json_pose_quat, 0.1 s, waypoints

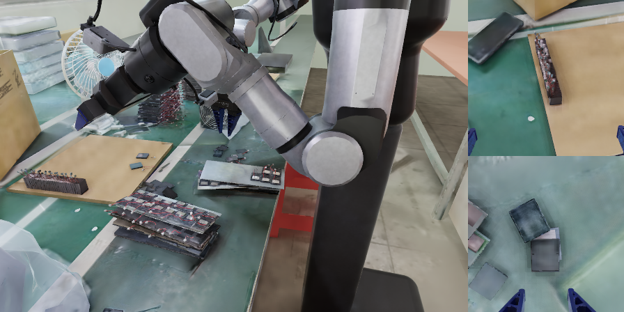R 303 -129 53, 6 14 -99, 91 -42 -1, 33. L 443 227 231, 81 -11 -57, -14 -99 -1, 103. Camera 50 712 461, 23 -84 -49, -97 -26 0
{"right": {"position": [0.303, -0.129, 0.053], "rotation": [0.042, -0.841, -0.536, -0.060], "gripper": 0.033}, "left": {"position": [0.443, 0.227, 0.231], "rotation": [0.029, 0.885, -0.063, 0.461], "gripper": 0.103}}

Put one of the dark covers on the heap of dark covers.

{"right": {"position": [0.304, -0.127, 0.022], "rotation": [0.043, -0.841, -0.536, -0.063]}}
